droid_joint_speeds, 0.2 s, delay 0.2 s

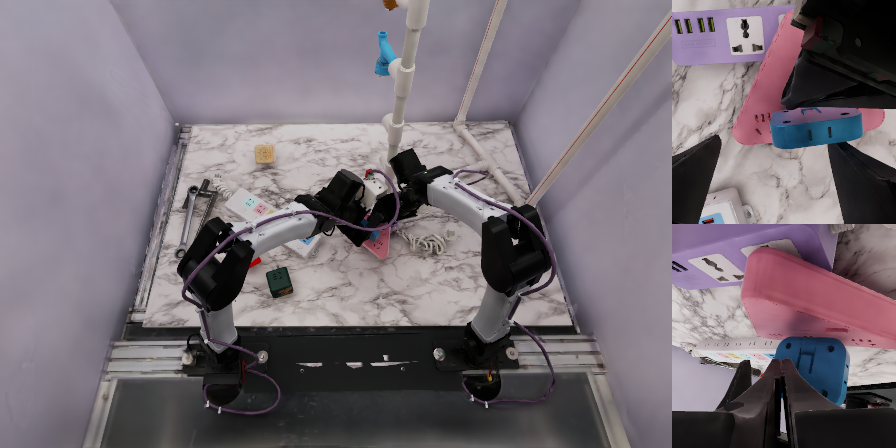R joints 24 104 75 -43 -13 94, 340 -72 90, 18 34 -92, -90 -31 -29, 0. L joints -44 105 72 -15 6 5, 327 -24 91, 42 -54 -73, -79 -61 0, 87. Camera -168 40 952, 50 -1 -87, -1 -100 0

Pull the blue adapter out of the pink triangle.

[0.00, 0.00, 0.00, 0.00, 0.00, 0.00, 1.00, -0.05, -0.15, 0.03, -0.16, -0.08, -0.10, 0.00]
